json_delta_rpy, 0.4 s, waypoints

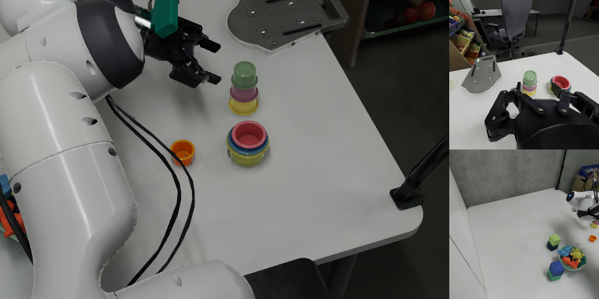R 635 -295 138, -23 -80 -55, -95 30 -3, 82. Camera -251 -8 1152, 55 -19 -81, -32 -95 0

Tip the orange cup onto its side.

{"arm": {"position": {"x": -41.0, "y": 27.2, "z": -13.3}, "rotation": {"roll": 21.9, "pitch": -8.7, "yaw": -5.3}, "grip": 0.43}}
